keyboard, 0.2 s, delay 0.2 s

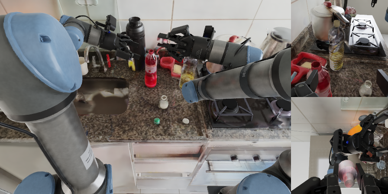R 53 367 579, -92 0 38, 0 100 0, 28. L -33 481 670, 90 43 6, 9 -5 -100, 87. Camera 758, -1 76 65, 100 1 0

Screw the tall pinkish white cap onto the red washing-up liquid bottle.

R> x28 L> a2 f22 w14 q3
